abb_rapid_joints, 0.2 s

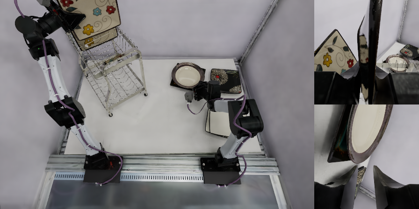R joints 7 101 43 26 -17 -102, 463 -234 94, 77 38 -50, 43 27 86, 28. L joints 24 113 129 25 71 -35, 477 335 548, 63 -75 17, -75 -65 -7, 13. Camera -171 15 969, 49 1 -87, 2 -100 -1
T_ROB_R: MoveAbsJ [7.3,101.0,43.4,26.0,-17.0,-102.3], vmax, fine, tool0;
T_ROB_R: g_MoveTo 27.9;
T_ROB_L: MoveAbsJ [23.9,112.7,128.9,24.8,71.1,-35.1], vmax, fine, tool0;
T_ROB_L: g_MoveTo 13.1;

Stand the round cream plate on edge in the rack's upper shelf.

T_ROB_R: MoveAbsJ [7.1,103.8,44.5,20.9,-16.9,-102.0], vmax, fine, tool0;
T_ROB_R: g_MoveTo 26.5;
T_ROB_L: MoveAbsJ [24.7,114.7,130.9,22.8,71.0,-37.8], vmax, fine, tool0;
T_ROB_L: g_MoveTo 0.0;
